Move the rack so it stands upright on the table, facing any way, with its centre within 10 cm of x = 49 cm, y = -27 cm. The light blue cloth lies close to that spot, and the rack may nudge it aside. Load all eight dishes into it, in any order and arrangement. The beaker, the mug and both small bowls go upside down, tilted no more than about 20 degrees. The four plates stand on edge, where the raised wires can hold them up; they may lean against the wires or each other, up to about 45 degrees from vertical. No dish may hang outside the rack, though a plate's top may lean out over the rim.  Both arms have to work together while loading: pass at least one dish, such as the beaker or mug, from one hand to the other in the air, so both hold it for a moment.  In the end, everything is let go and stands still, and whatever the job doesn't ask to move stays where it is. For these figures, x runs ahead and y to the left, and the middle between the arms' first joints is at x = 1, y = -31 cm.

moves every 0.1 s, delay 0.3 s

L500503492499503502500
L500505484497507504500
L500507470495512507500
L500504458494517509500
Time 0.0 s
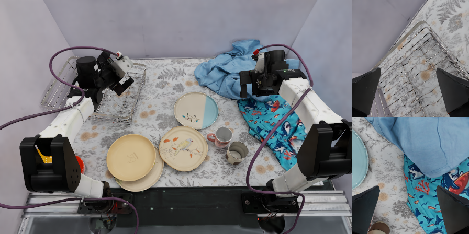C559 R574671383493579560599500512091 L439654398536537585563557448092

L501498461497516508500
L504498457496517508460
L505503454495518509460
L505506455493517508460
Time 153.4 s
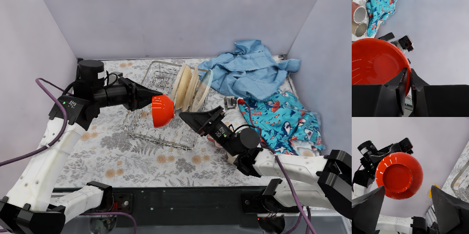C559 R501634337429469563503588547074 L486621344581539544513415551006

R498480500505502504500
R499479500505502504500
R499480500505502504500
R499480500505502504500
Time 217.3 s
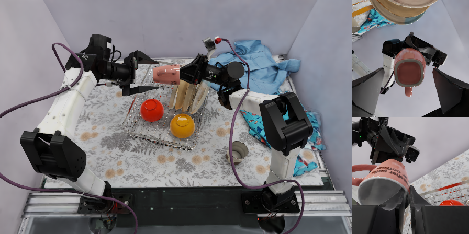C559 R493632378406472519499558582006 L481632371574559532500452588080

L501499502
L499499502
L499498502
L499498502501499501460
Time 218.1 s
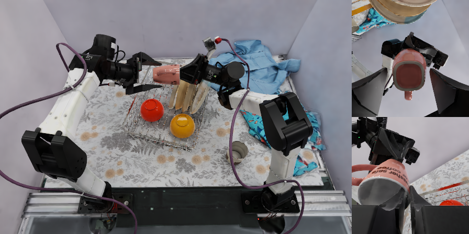C559 R493632378406472519499558582006 L483632371574559532500453588063

L499498501501500501482
L499498501
L500498500
L500497500
L500497500
L500497500
L499498501
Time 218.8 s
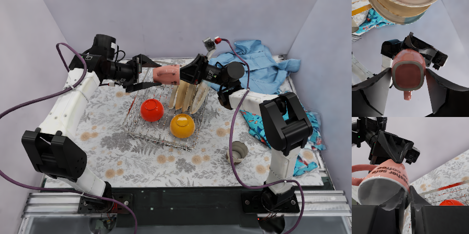C559 R493632378406472519499558582006 L483632371574560532500453588056

hold
hold
hold
hold
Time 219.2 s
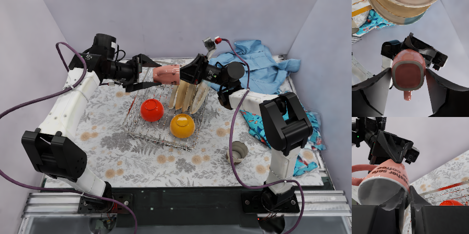C559 R493632378406472519499557582006 L483632371573560533500452588056

R500502501500500499521 L501499500
R500503501499500499521 L502498499
R500503501499500499518 L502498499
R499503500 L502497500
R510503500 L501496501
R522503500 L502495501502501498490
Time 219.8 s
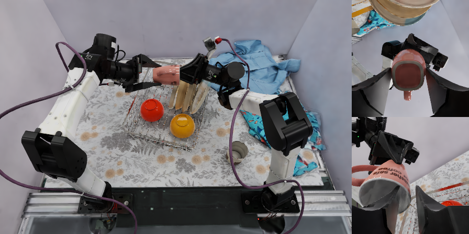C559 R493632378406471519499557582025 L483632371572561532500453588056

R536503499 L502496501502501498490
R547502498498500499500 L502496500502501498490
R537496495 L502496501
R528484479498499501540 L500498499503501501490
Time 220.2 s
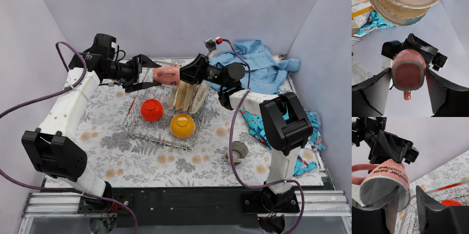C559 R495633378406472519500557582026 L483632371572561532500453588056

R519475465496498502540 L499500498503502504490
R518474459493499502540 L497502497502502506490
R516469458493501503528 L494505496502502510490
R515472462490503504524 L490511495502502515490
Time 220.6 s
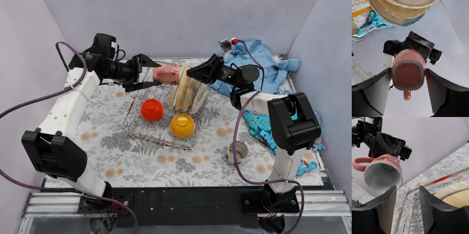C559 R507634379407472525503560580050 L483632372572561533501452588056

R514479467486504504512 L489517493501502518490
R513481470484506505500 L488520492501502520490
R512483471483507506500 L487521490500503521490
R511485472483507507500 L487521490500503522490
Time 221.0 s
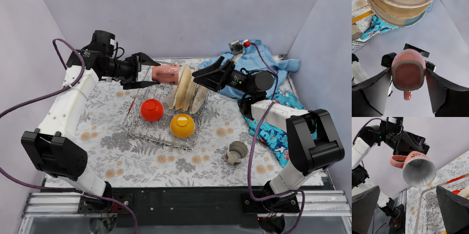C559 R513622364409468526501562579091 L481631371568565534507447585056

R506493483486505505500 L484522490501503525490
R502502496488503502500 L482525488502503528490
R499512507488502500500 L480526487502504530490
R498517509488501499500 L478526487503504531490
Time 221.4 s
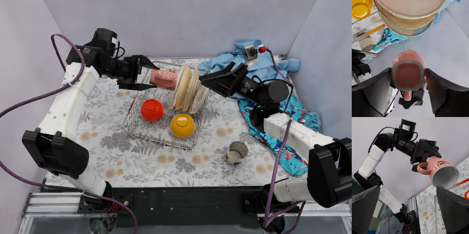C559 R517614354413464533501566575091 L479634370559573534518447583056

R497516507490500498500 L476525488503503532490
R497514505492499498500 L475525489503503533490
R497512503494499498500 L473523489504503534490
R498509502496499499500 L472521489505503534490
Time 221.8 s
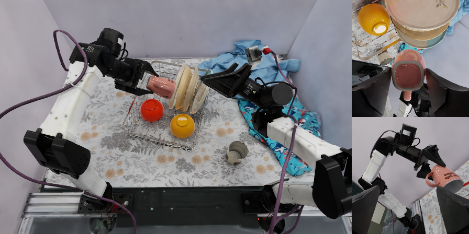C559 R518612353415463537501570572091 L476639367540584535536450578056

R499506501 L470520490505503534490
L469520489505502534490
L467520488505502534490
R500498499 L466522486505502535490
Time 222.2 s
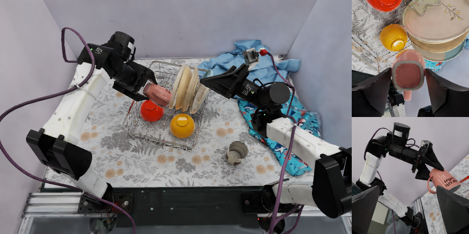C559 R517615354414467539502574568091 L474644365522590537551456574056

R500498499 L464519486506502536490
R500498499 L463514487507502536490
R500498499 L463510489508501534490
R500498499 L463508491508500532490
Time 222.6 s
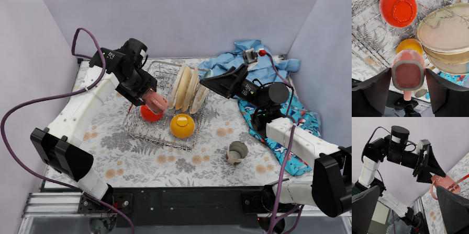C559 R517616355414467539502574567091 L471650362502592540565468569056

R500498499 L465506493508500529490
R500498499 L469501496508499523490
R500498499 L471499497508499521490
R500498499 L471498497508499521490
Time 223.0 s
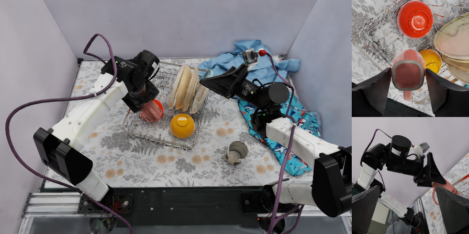C559 R517616355414467539502574567091 L467655359483588544575483564056

R500498499 L471499495507499522490
R500498499 L470500494507500523490
R500498499 L471499495506499521490
L473496496506498518490
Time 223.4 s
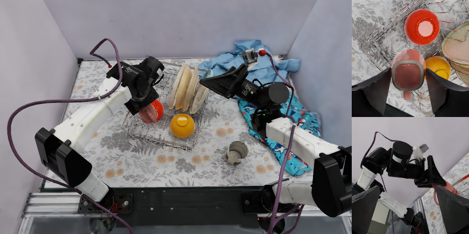C559 R517616354414467539502574567091 L465657358473584548578490562056

L475493497506498515490
L476493497505498513490
L476493497504498512490
L477493496504498512490
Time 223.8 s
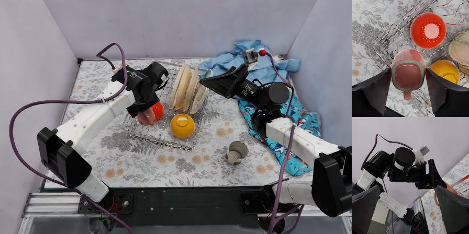C559 R517616354414467539502574567091 L464658358468581549580495560056

L478493497504498511490
L481494498503498510490
L485496500502498509490
L490498501502498507490
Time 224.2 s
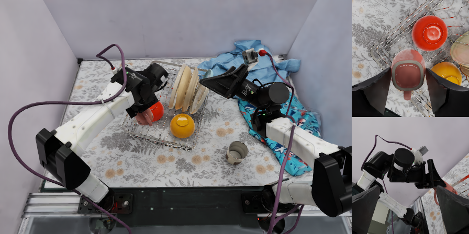C559 R517616354414467539502574567091 L462658357466579551580496560056

L494499501501499504490
L498501501
hold
L500502501
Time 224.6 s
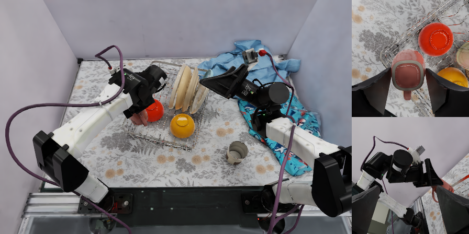C559 R517616354414467539502574567091 L458656357460575552579500561056

L501502501
L501502501
hold
L501502501
hold
L501501501
L501501500
L502501500
L502501500
L502501500
L502511501500499500490
L503520502500498499490
L503530503
L504532506501497498490
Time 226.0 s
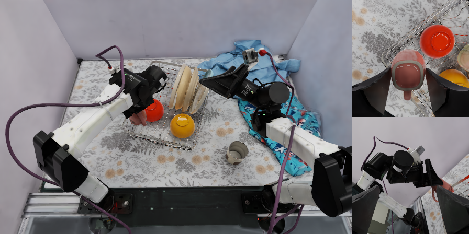C559 R517615354414467538501574567091 L458656357459575552579501561056

L505531508503497497490
L505530509503497496490
L505528508504497496490
L504525508504497496490
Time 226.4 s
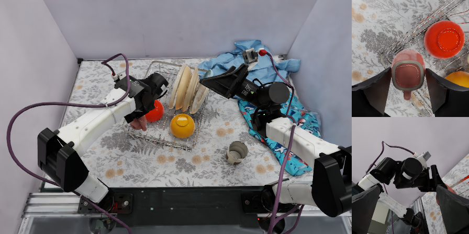C559 R517615354414467538501574567091 L457665356457575550579505561056

L504519507504498496490
L503515507503498496490
L502513507503498497490
L501511506502498497490
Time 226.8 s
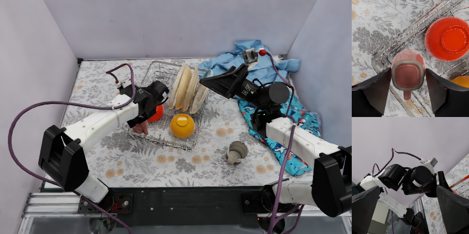C559 R517615354414467538501574567091 L457675356457575550579504562056

L501511505502498498490
L500511504501498498490
L500511504501498498490
L500511504501498498490
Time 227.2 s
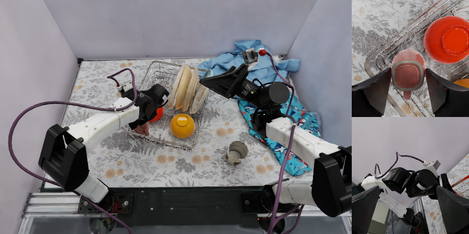C559 R517615354414467538501574567091 L457678357457575551578502562056

L500508504501498498490
L501506503
L501503503
L500502502
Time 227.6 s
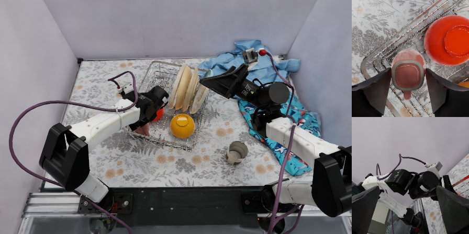C559 R517615354414467538501574567091 L457681357457575551578502562056

L500502502
L500502501
L500502501
hold
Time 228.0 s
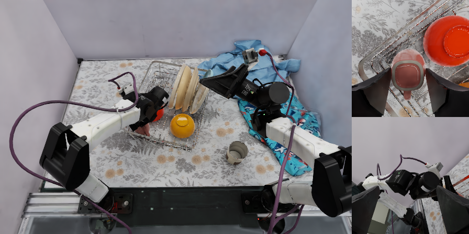C559 R517615354414467538501574567091 L457682358458575551578501563056

hold
hold
hold
hold
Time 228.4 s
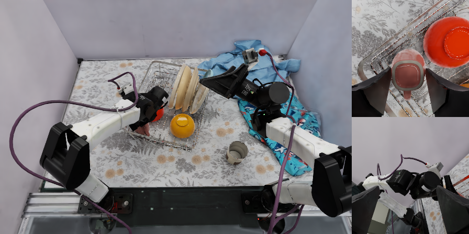C559 R517615354414467538501574567091 L457682358457575551578501563056

hold
hold
hold
R507490499500502500500 L500500500500500500514
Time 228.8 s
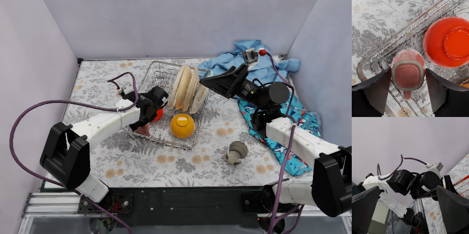C559 R517615354414467538501574567091 L457682358458575551577501564056

R514479498500503500500 L500501499500500500513
R521467497500505500500 L500501500500500500511
R526461497500506500500 L499501499
R526466499497506499500 L499501498
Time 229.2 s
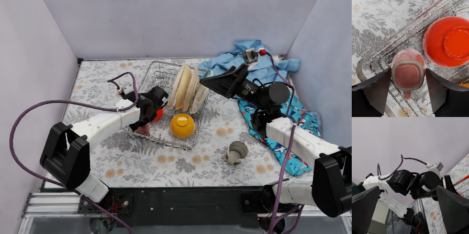C559 R517614354414466539502574568091 L457682358458575551577500564067

R528467501494507498500 L498489498
R531465503492507498500 L498477498
R535460504492508498500 L498462498499501501500
R536457502492508499500 L500449500500502500500
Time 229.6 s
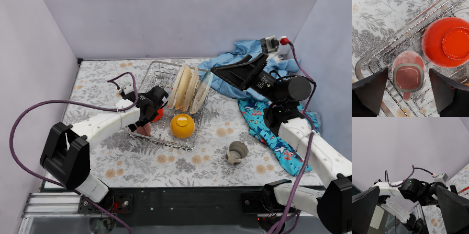C559 R526598351418462542505569572091 L457682358458575551577500564068

R523477503491505499500 L513453496499510500500
R511497506490502499500 L524462488497517501500
R502514509489499499500 L536476482496522503500
R501517512490499499500 L546483480495523502500
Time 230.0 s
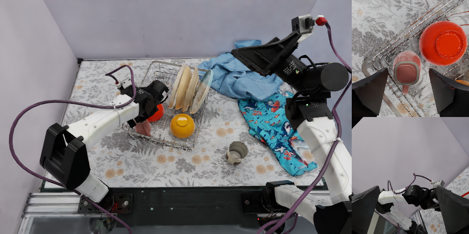C559 R537579350422461550513567573091 L459672360459575552577498563068

R501514511492500500500 L548487481496522501500
R502512511493500500500 L547490484496520501468
R502511510495501500500 L547495484495519502468
R502509508496501500500 L548497484495519502477
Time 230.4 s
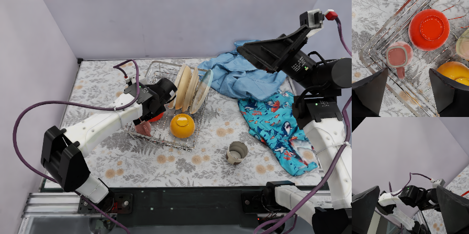C559 R537580349421464550512571570091 L470667356468575558588500548068

R501506504 L549497484496519502500
R500504501 L549496483496519501500
R500503501 L549495483496519501500
R500502500 L549495483496519501500
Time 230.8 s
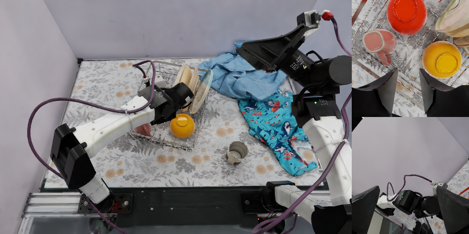C559 R538582352422466552513573567091 L482666353476576560594502534036

L549496483496520501500
L548497482496520501500
L549498482496521501500
L550499482497521500500
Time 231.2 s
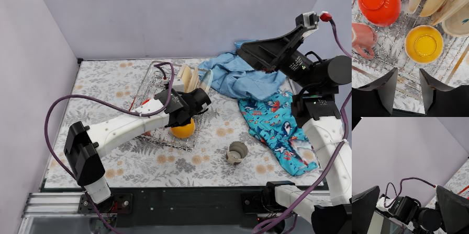C559 R538583352422467553513574566091 L496666349486577562598503518036

L551500483497521500500
R500498499 L552502484497521499500
L554503485497521499500
L554503485497521498500
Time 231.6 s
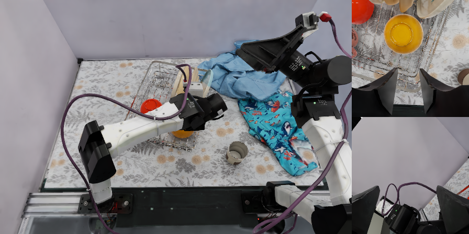C559 R538583352422467553513574565091 L511667344497579561600504499036

L555505484497522498500
L555506483497522497500
L552506484498521497500
L541503487498517497500
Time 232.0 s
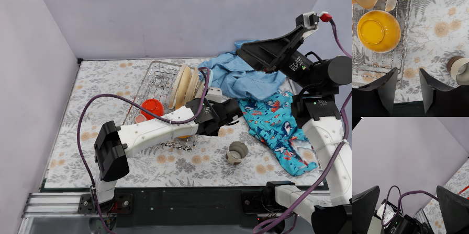C559 R538583352422467553513574566091 L523670341505581559599505485036

L537501489499515497500
L533499490499514497500
L533499491499513497500
L530500490499512497500
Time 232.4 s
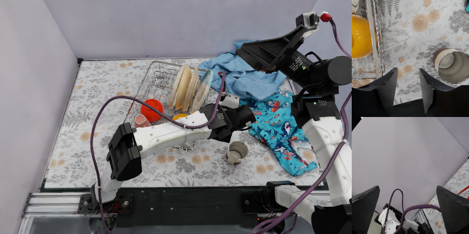C559 R538583352422467553513574566091 L535674337515582555595504469036

L527500490499511497500
L523499490499510497500
L522497491499509497500
L522496492499509497500
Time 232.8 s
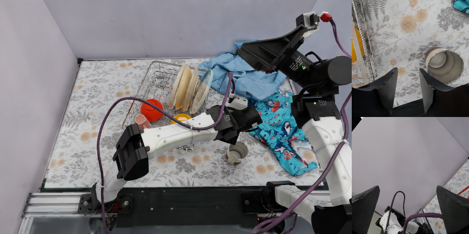C559 R538583352422467553513574566091 L541676337519583553592503462036

L523496492500509497500
L521497491499509497500
L517497491499508497500
L515496492500507497500
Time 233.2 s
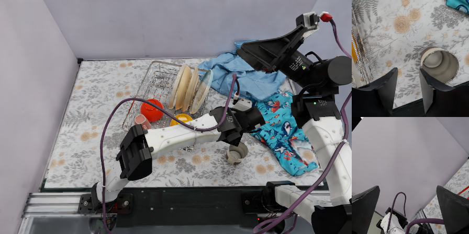C559 R538583352422467553513574566091 L544676336521583552591503458036

L514494494500505497500
L513494494500505497500
L512494494500505497500
L511495494500505498500
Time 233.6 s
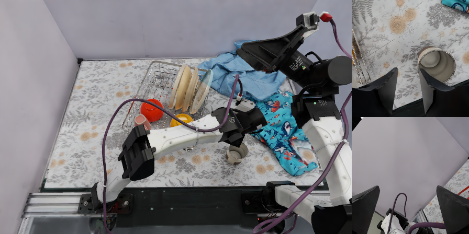C559 R538583352422467553513574566091 L546677335523583551590502456036

L510495494500504498500
L508496496500503498500
L504498498
hold
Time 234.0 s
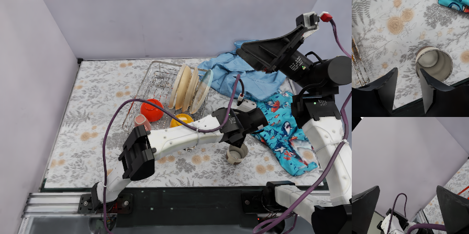C559 R538583352422467553513574566091 L547676335525583550589502454036

hold
hold
hold
hold
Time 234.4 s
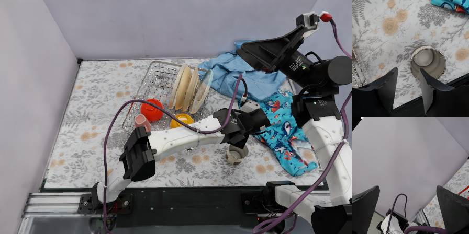C559 R538583352422467553513574566091 L549676334527583549587500452036

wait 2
L501511500
L502522499
L502532498
L499538497
L500529497
L502523498
L503519498
L501520498
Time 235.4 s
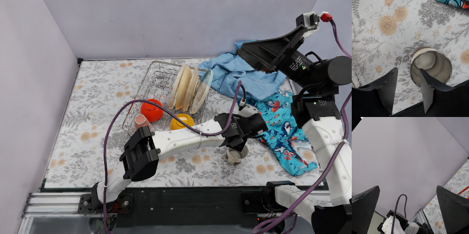C559 R538583352422467553513574566091 L549683334526583549587501451036

L499519498
L498516497
L497517497
L497517497
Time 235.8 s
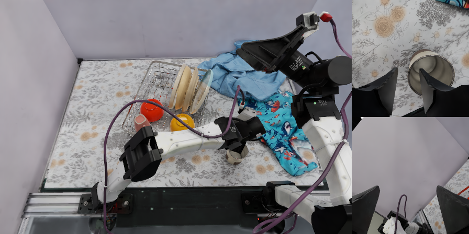C559 R538583352422467553513574566091 L550687334528582550587500451036

L496518497
L496519497
L496516496
L496513496
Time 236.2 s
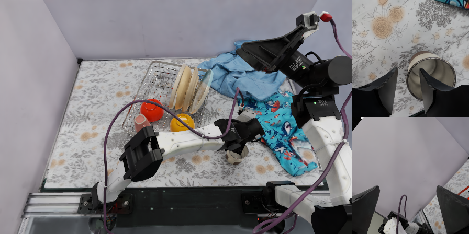C559 R538583352422467553513574566091 L551690334529582550587499451036

L495510496
L495509496
L494510496500499502464
L495508497500499502464
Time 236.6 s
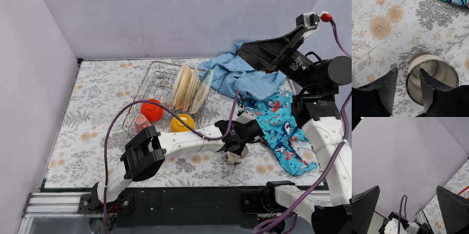C559 R538583352422467553513574566091 L551692334529582550587499451036

L497503498500499501476
L497501500500499501495
L496501500500499501495
L496501500500499501495
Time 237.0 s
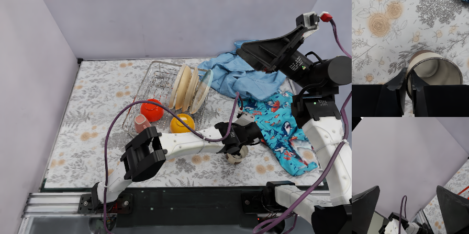C559 R538583352422467553513574566091 L550694333528582549587500451006

L496501500
L496501500
L497501500
L497501500
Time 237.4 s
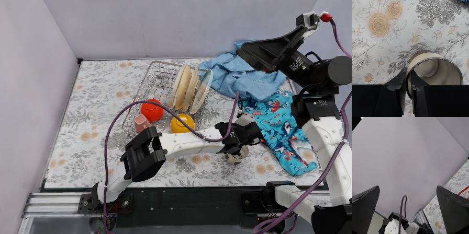C559 R538583352422467553513574566091 L550694333528582549587499452006

L497501500
L497501500
L497501500
L497501500
L497501500
L497501500
L497501500
L497501500
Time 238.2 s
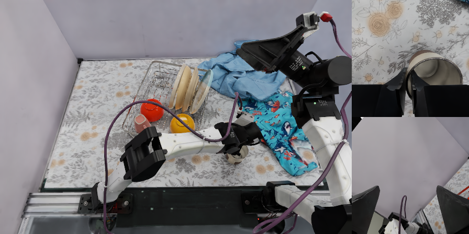C559 R538583352422467553513574566091 L550694333528582550588499452006

L498501500
L498491500
L498480500
L497472501499500496495
L498464502499499489495
R497511501499499501500 L497457503499499479495
R493522502497499502500 L496449503498498471495
R489537503495499503500 L500443507498498465495
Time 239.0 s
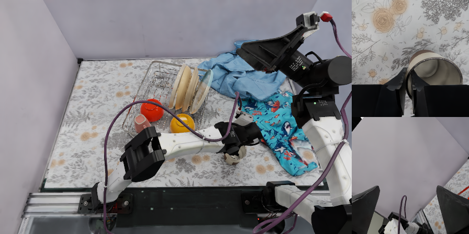C559 R538583352422467553513574566091 L548693332524584549588502453006

R486549506493499505500 L509436512499497461495
R488547506494500505500 L517438512500498461495
R489544507495501505500 L516440510500499462495
R489541505496501506500 L513442508500499462495
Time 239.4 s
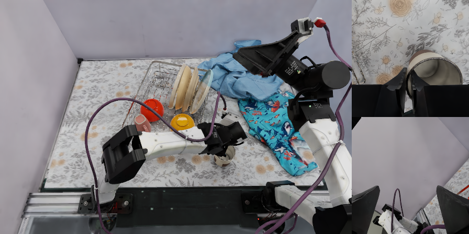C559 R536588352422467553511576564091 L536690331529583547589495455006

R489541505496501506500 L509442508500499464495
R488544505495500506500 L507437509500499463495
R489546507494500506500 L507433510501500462495
R489544506494500507500 L506434509501500462495
